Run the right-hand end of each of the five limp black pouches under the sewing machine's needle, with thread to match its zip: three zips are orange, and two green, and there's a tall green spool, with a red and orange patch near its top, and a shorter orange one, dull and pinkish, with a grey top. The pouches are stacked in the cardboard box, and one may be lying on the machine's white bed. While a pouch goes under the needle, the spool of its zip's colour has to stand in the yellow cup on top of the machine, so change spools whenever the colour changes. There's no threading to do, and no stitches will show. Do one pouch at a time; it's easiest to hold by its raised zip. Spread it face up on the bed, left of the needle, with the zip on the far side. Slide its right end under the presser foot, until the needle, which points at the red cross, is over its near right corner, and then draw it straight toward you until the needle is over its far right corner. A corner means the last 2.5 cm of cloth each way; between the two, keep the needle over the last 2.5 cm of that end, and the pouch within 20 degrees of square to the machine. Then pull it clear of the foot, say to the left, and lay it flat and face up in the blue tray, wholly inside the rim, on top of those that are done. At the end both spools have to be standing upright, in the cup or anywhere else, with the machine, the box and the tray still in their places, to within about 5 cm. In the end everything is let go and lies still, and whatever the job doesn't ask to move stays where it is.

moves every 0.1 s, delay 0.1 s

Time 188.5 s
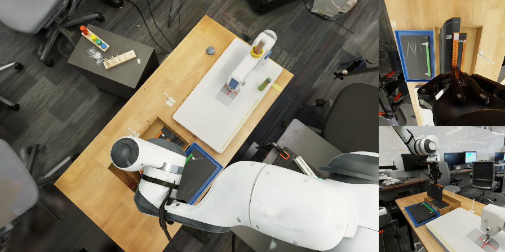C580 R462699260501600500424501566012e566582231

hold
R499503501
R498502501
R497502501
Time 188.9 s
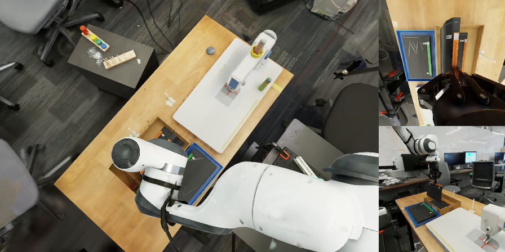C580 R463699260501600500425501566012e567581230

R497502501
R497502501
R497501501
R497501501
R497501501
R497501501
R497501501
R497501501
R497501501
R497501501
R497501501
R498500501
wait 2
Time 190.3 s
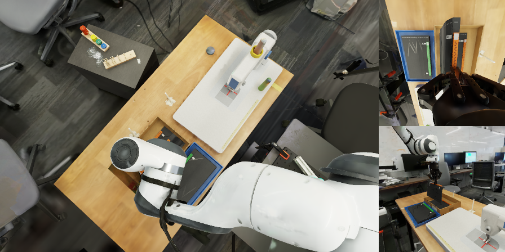C580 R463699260501600500425501566012e566582231

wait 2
R511500504
R521500508
R534500513500499501490
R545499515
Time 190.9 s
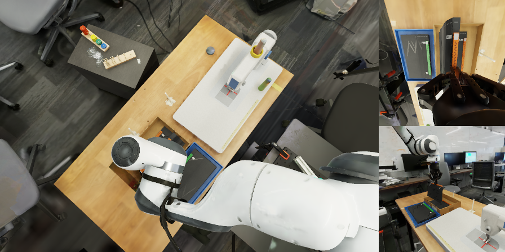C580 R464700262501600500425501566012e567581231

R553496514499497501490
R558493513499497501490
R559492512499497501490
R559492511499497502490
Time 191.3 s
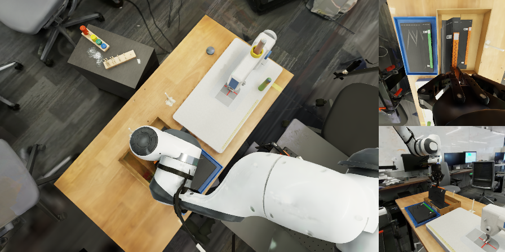C580 R473701267502600500425501566012e571578232

R559493510499497502490
R559493510499497502490
R558493510499497502490
R558493510499497502490
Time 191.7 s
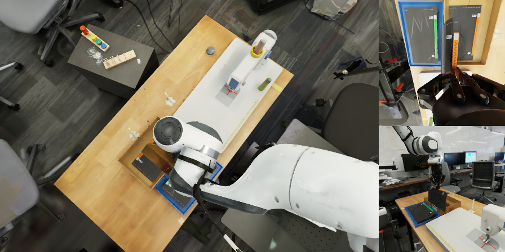C580 R487701273502600500424501565012e579572233

R557493510499497502490
R557493510499497502490
R556493510499497502490
R555494510500497503490
